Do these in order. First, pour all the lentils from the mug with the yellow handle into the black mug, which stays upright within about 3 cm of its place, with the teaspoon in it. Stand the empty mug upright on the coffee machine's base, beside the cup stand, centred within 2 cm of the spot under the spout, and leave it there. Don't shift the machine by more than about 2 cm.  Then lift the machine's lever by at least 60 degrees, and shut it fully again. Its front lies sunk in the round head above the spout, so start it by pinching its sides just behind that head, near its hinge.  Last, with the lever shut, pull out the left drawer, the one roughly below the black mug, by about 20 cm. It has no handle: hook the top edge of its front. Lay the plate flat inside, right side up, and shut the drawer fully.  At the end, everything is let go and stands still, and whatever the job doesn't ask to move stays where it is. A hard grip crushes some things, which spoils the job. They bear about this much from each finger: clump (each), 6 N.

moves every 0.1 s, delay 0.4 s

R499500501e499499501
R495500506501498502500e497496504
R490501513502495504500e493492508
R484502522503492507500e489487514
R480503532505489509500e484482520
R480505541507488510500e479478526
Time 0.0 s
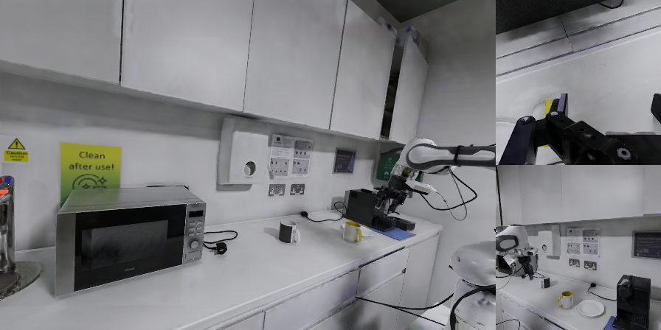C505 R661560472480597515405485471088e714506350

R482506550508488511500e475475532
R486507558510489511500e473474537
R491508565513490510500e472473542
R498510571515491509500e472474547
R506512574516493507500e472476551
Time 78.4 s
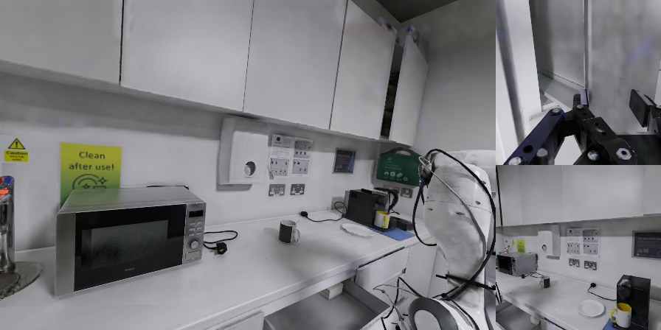C505 R584643380459561567530579446050e653500382

R518454545500517497486
R516466550500516497500
R513476550499514497500
R512483547499513496500
R509489533499509496500
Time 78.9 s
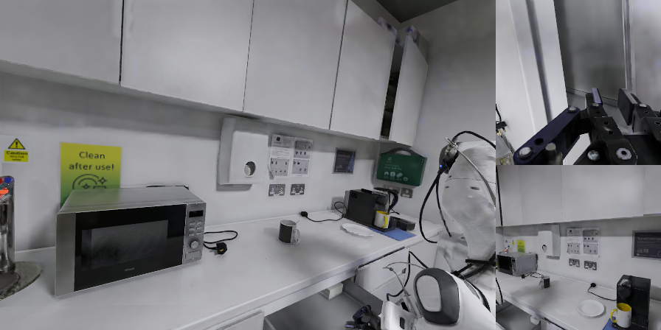C505 R589625388471561574520579442021e668493384

R508490531499509496500
R508489533499510496500
R508487538499512496500
R505490530498509496500
R505489531498509497500
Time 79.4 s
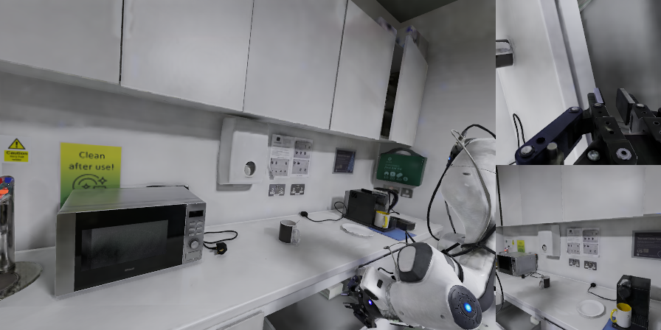C505 R592618406483560578510580441022e677490388

R506489533498510497500
R507487538498512497500
R506490529498509497500
R506490530498509497500
R507490532498510497500
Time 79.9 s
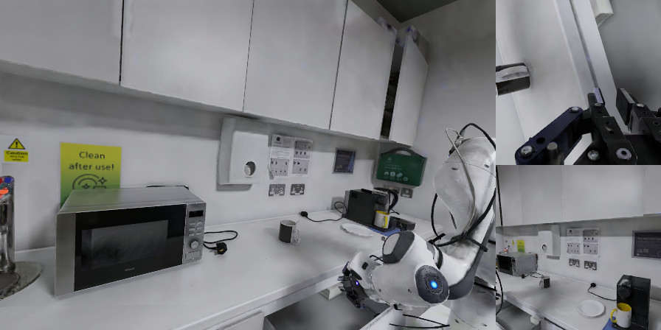C505 R595613419493558581502581442022e680489390

R508489538498511496500
R504491529497508496500
R506493529497507497500
R509493531497507497500
R513493537498508497500
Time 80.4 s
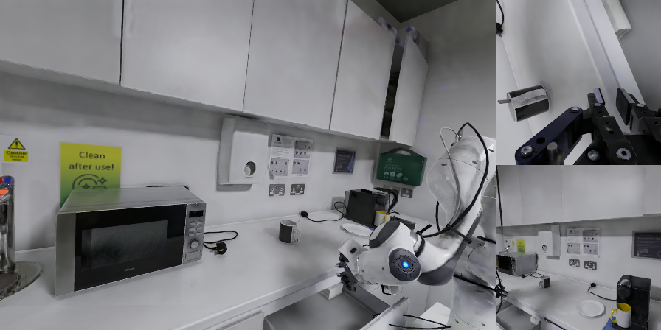C505 R599610434504557582494582444022e682489391

R509495529498505497500
R512497530498504497500
R516498531499504497500
R521499536499504497500
R517499529498503498500
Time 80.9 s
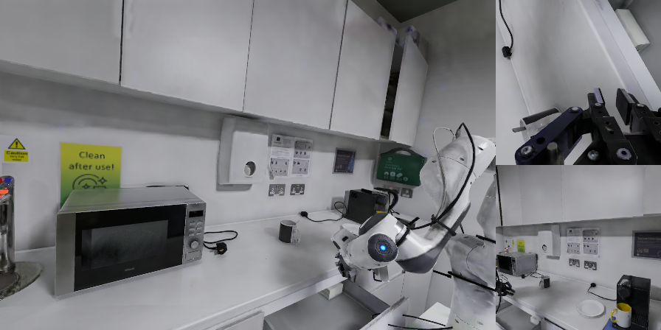C505 R604607446514557581488582445022e684489393

R517499530498503498500
R518500531497502498500
R520501536497503499500
R515502528497502499500
R515502529496502499500
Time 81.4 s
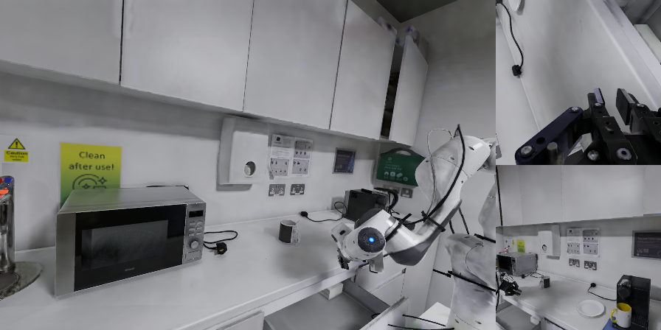C505 R612607458521555581484584448022e685488395

R516503531496502499500
R519503536496503499500
R514503529496501499500
R515503530496502499500
R516502532497502499500
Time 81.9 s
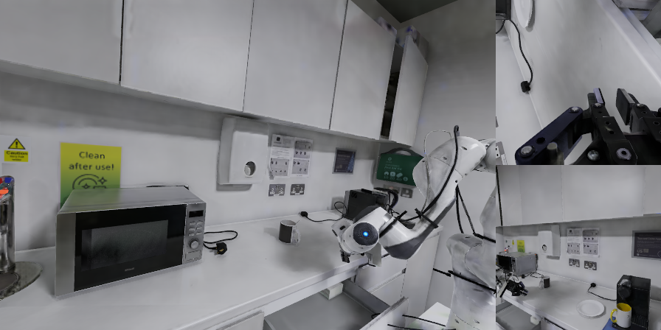C505 R620606470527553580481585450022e687488396

R520503537497503499500
R514504529496502499500
R515505531496502499500
R515505533497502499500
R518505539497503499500
